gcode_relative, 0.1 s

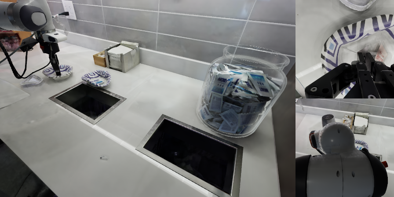R 537 218 26, -5 1 -100, 43 90 -2, 10. Camera 233 -568 395, 66 45 -60, 57 -82 2

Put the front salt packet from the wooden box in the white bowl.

G91 G1 X0.0 Y0.0 Z0.0 A-0.1 B0.0 C0.0 S2.4
